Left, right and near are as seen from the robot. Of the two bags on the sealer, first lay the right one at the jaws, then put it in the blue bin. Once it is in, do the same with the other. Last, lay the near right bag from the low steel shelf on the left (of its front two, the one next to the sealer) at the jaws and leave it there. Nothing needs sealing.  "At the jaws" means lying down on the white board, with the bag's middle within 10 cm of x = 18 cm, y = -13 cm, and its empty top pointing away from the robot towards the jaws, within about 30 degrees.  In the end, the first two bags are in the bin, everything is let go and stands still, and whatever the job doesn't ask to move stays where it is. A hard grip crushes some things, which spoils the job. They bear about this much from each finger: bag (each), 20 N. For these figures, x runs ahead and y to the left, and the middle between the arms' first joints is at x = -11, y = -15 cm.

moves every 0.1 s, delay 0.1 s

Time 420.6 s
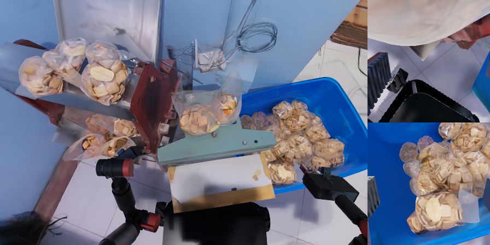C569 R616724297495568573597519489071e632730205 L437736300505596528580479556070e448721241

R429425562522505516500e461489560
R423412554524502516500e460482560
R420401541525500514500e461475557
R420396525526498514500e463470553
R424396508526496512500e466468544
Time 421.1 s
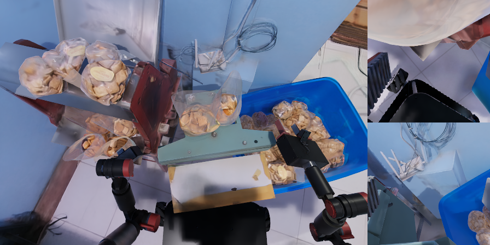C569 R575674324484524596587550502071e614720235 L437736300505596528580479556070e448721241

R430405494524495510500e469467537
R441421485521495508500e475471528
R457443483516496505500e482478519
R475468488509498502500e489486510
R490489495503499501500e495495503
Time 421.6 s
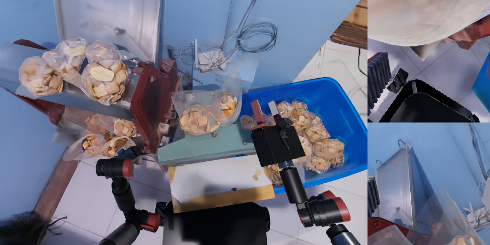C569 R548637319476488596579555527071e603708250 L437736300505596528580479556070e448721241

hold
R500503501
R500503501
R500503500
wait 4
R492506502499501496500e496496502
R473522504496505486500e485487506
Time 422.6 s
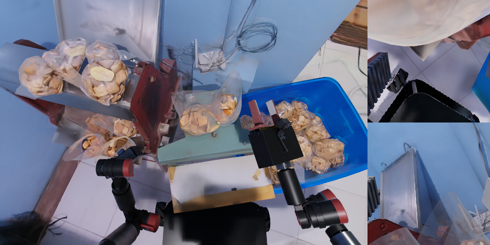C569 R546638320476490596580554526071e600704252 L437736300505596528580479556070e448721241

R458535503495510475500e473477510
R460535499498515468500e468471510
R472523492503519468500e468469507
R486509490508519474500e473473504
R495499491507512484500e484483502
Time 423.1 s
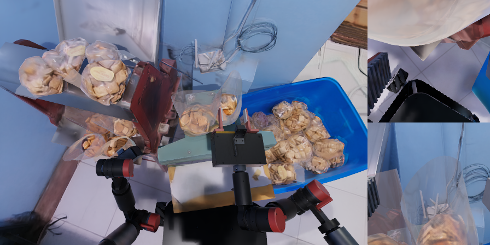C569 R530653319503498600600506497071e588694255 L437736300505596528580479556070e448721241

R498497496503504494500e494493501
hold
hold
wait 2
R500505503500500500495
R500510507500500501495
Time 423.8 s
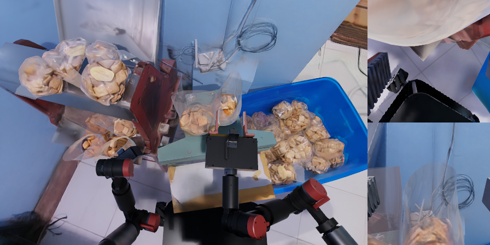C569 R530653319506495600600501494069e585692255 L437736300505596528580479556070e448721241

R500511508500501501491e499517487
R501512508499501500493e497521482
R500511506
R500509506500500500491
R501510508500500500495e499515486
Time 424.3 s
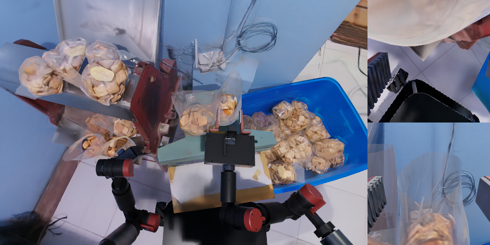C569 R530658323507495600600501493057e585698251 L437736300505596528580479556070e448721241

R501511509499500501492e497517482
R500513508499500501494
R500508505
R500507506500500500491
R500509510499500500495e499508490
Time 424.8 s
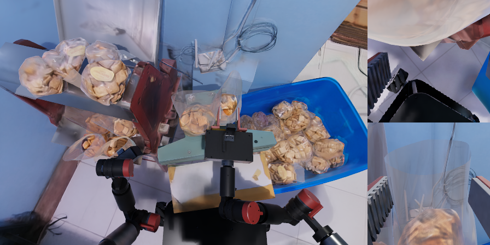C569 R530663327507496600600502493047e585702247 L437736300505596528580479556070e448721241

R501508510499500500495e498509489
R501508510500500501491
R500508511500500500491
R501505508500500499494
R501502503500500500491
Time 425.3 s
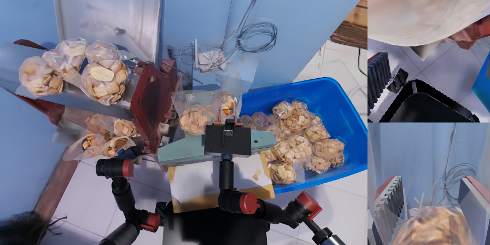C569 R531668332507497600600502493036e586704245 L437736300505596528580479556070e448721241

R500500500500500500491e497502495
R500500500500500500491e497502495
R500501500500500500491
R500500500500500500491
R499500500500500500491
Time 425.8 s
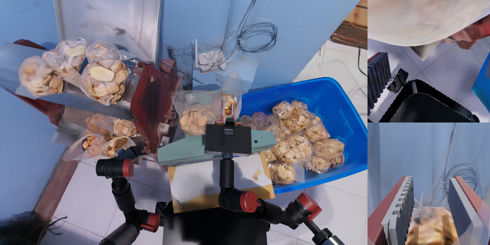C569 R531667332507497600600502493021e586705244 L437736300505596528580479556070e448721241

R500500500500500500491
R500500500500500500492
R500500500500500500494
R500500500500500500495
hold
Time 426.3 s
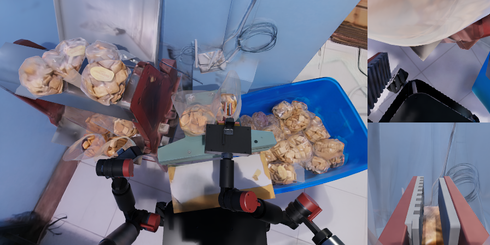C569 R531667332508496600600501493008e586705244 L437736300505596528580479556070e448721241

hold
hold
hold
R500494500
R500488500
R500487500
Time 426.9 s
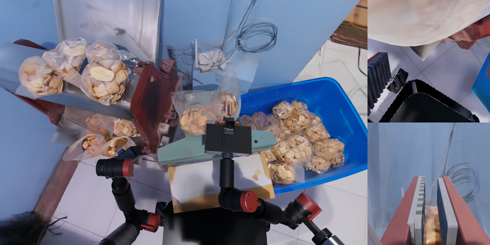C569 R531666332507497600600502493008e585704244 L437736300505596528580479556070e448721241

R500488500
R501488499e494499495
R503487498e493500494
R504487498
R502491498
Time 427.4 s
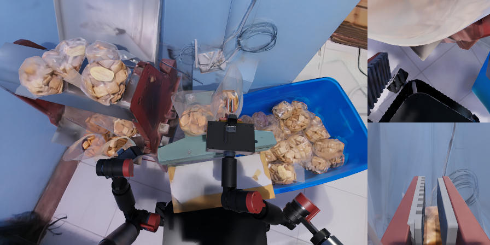C569 R532659332507497600600502493008e583703244 L437736300505596528580479556070e448721241

R504493497
R508491495
R509491494
R507493495e498503494
R507493495e497503494
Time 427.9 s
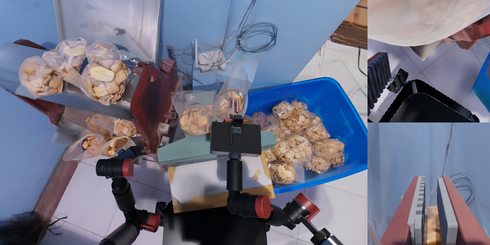C569 R535654329507497600600502493008e582702244 L437736300505596528580479556070e448721241

R509493495
R509491494
R507492495
R503497498
hold
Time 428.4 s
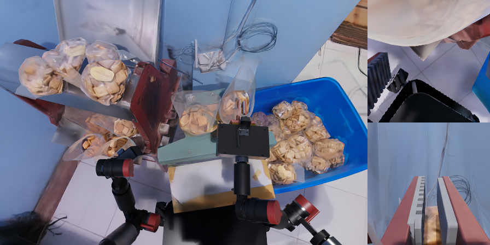C569 R538651326507497600600502493008e582703243 L437736300505596528580479556070e448721241

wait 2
R503500500499500501500e499499500
R508501499495499504500e498497501
R513501498489497506500e497494502
R516501494486494509500e495492503
R515500488484491511500e495491504
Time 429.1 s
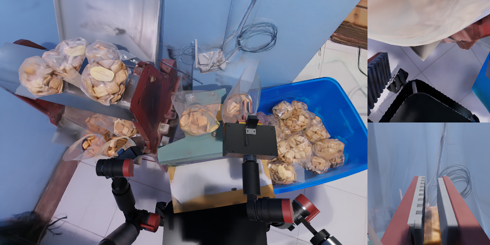C569 R544652325502512599599511497008e581701243 L437736300505596528580479556070e448721241

R515497482484487511500e494488505
R513493475486483510500e494488505
R511489469489480510500e494487505
R511484463494479509500e495487505
R512482459500479507500e496487505
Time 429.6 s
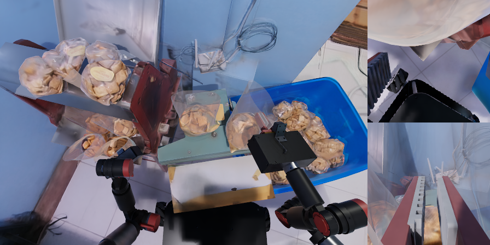C569 R551647310467531589592531524008e578695246 L437736300505596528580479556070e448721241

R513483457504479505500e496488505
R514485459507482503500e496488505
R514488463509486501500e497489504
R512492470509489500500e498491504
R509495478507492500500e499493503
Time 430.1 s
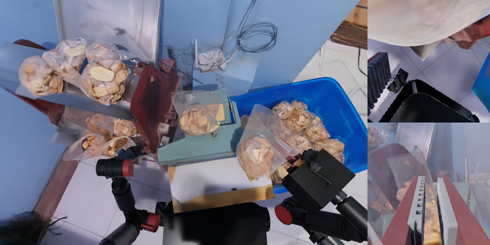C569 R557640289439518577578528555008e577689248 L437736300505596528580479556070e448721241

R505498487504496499500e499496502
R502500495e499498500
R500500499
hold
hold
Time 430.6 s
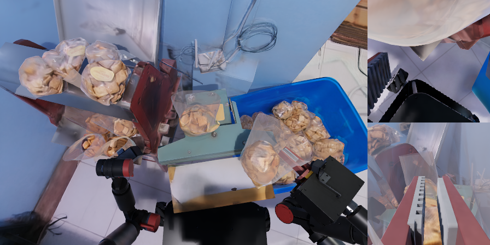C569 R558639285436516576577525559008e577688249 L437736300505596528580479556070e448721241

hold
R499500501e501501500
R495501502501498499500e505504502
R489503503501496497500e510507505
R484506505500494495500e515508507
R480510505498491495500e519510509
R476515505497489494500e524513509
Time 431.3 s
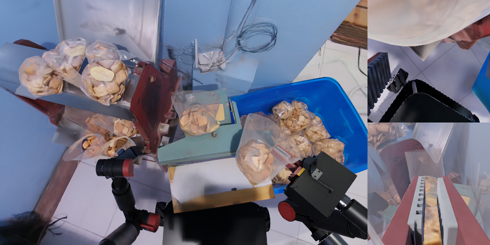C569 R551641287430520569572522566008e583692251 L437736300505596528580479556070e448721241

R474522503495488494500e527516509
R473531501491487494500e531518508
R475538499487486495500e534518506
R478544497483486496500e537519504
R482549495479487497500e539518503
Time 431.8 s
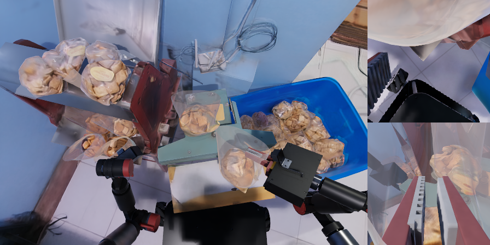C569 R537658287418538543555531578008e599700254 L437736300505596528580479556070e448721241

R488550493476489498500e539517501
R495549492473492499500e539515499
R500545493471494500500e538514497
R505543496470496501500e537512495
R507537497471499501500e534511493
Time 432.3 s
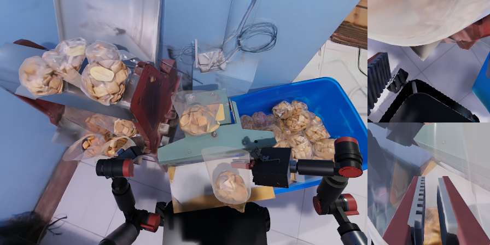C569 R534683284413549507543568559008e619708253 L437736300505596528580479556070e448721241

R510531499473502501500e531508493
R510526501476503502500e527507493
R511521504480503502500e522505493
R508514503485502501500e515503496
R505508502491502500500e508501498
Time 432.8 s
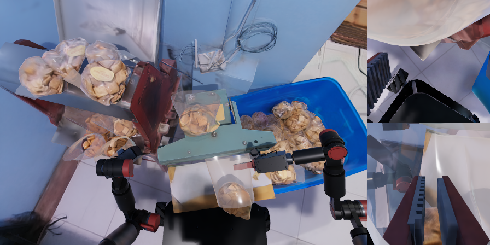C569 R539696284411544490541588525008e632712249 L437736300505596528580479556070e448721241

R502503501497501500500e504501498
hold
hold
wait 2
R500503501
R499506502
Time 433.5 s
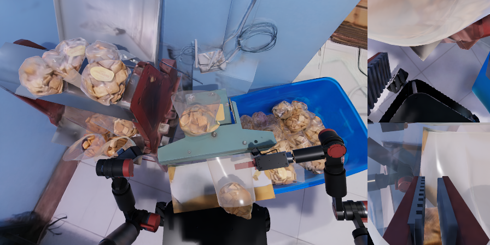C569 R539696284411544490541588523008e633712249 L437736300505596528580479556070e448721241

R499507502
R500506501
R500505501
R500505502
R500505502
